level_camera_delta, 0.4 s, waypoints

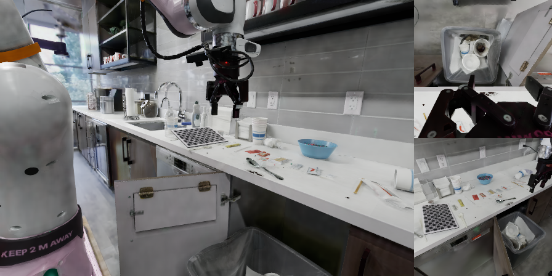R 54 60 599, 1 100 -1, -64 1 76, 85. Camera 280, 1 21 98, 100 -3 0

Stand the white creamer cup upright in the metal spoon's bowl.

R611558621501508501471
